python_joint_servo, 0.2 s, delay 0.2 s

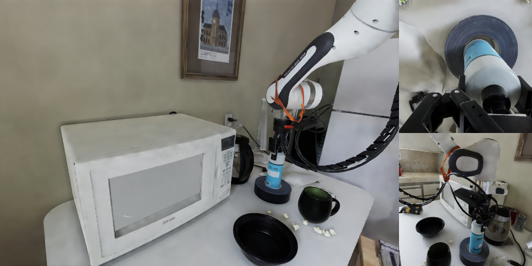R joints -7 11 -31 -127 8 137 -31, 432 -337 183, 0 -1 -100, 22 97 -1, 62. Camera 260 464 496, 57 -77 -29, -79 -61 4
arm.servo_j([-0.118, 0.189, -0.548, -2.215, 0.136, 2.400, -0.543])
arm.gripper.move(0.062)

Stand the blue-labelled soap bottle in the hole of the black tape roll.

arm.servo_j([-0.124, 0.211, -0.537, -2.237, 0.163, 2.439, -0.563])
arm.gripper.move(0.022)
